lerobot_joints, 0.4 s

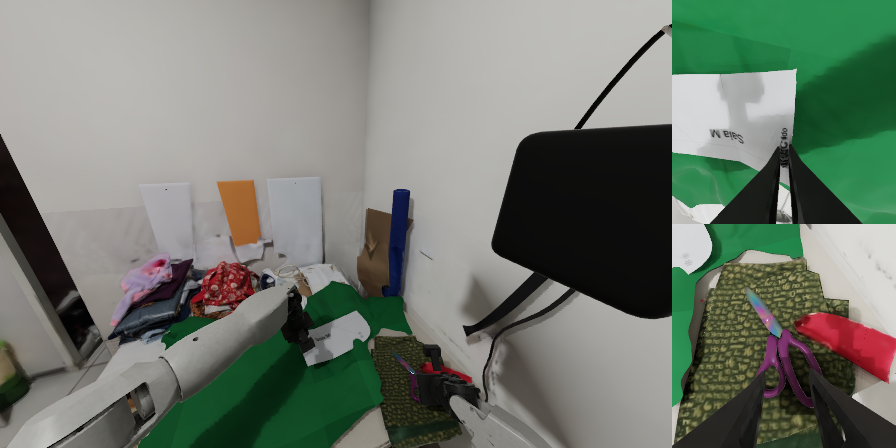R joints -9 -37 29 109 -73 -43 -51, 583 -213 57, 66 0 -75, -1 -100 -1, 47. L joints 59 36 -68 -72 -28 -28 76, 702 184 85, 7 -10 -99, -50 86 -12, 8. Torso joints -250. Base. Camera 146 61 727, 94 0 -34, 0 -100 0
{"right_j1.pos": -8.7, "right_j2.pos": -37.4, "right_j3.pos": 29.1, "right_j4.pos": 109.0, "right_j5.pos": -72.7, "right_j6.pos": -42.7, "right_j7.pos": -50.8, "right_grip.pos": 52, "left_j1.pos": 58.9, "left_j2.pos": 36.2, "left_j3.pos": -67.8, "left_j4.pos": -71.6, "left_j5.pos": -28.0, "left_j6.pos": -27.8, "left_j7.pos": 76.4, "left_grip.pos": 9, "t1.pos": -250.4, "forward.pos": 0.0, "left.pos": 0.0, "turn_left.pos": 0.0}

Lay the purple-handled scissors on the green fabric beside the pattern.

{"right_j1.pos": -9.5, "right_j2.pos": -38.3, "right_j3.pos": 32.4, "right_j4.pos": 106.8, "right_j5.pos": -71.8, "right_j6.pos": -39.7, "right_j7.pos": -49.3, "right_grip.pos": 44, "left_j1.pos": 54.1, "left_j2.pos": 44.8, "left_j3.pos": -66.0, "left_j4.pos": -82.1, "left_j5.pos": -27.1, "left_j6.pos": -15.0, "left_j7.pos": 76.7, "left_grip.pos": 0, "t1.pos": -250.4, "forward.pos": 0.0, "left.pos": 0.0, "turn_left.pos": 0.0}
